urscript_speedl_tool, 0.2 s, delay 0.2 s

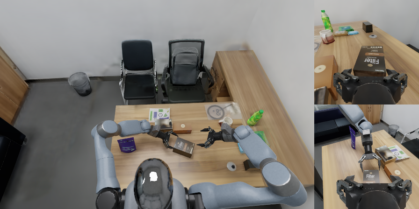R 265 1063 468, -66 71 24, 37 3 93, 102. L 145 1268 518, 83 51 -21, -27 5 -96, 102. Camera 1349, 0 82 57, 100 1 0

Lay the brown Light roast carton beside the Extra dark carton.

speedl(in_tool([0.000, 0.000, 0.000, 0.00, 0.00, 0.00]), a=5) # right
rq_move(0) # right
speedl(in_tool([-0.002, 0.009, 0.056, -0.18, 0.00, 0.01]), a=5) # left
rq_move(0) # left
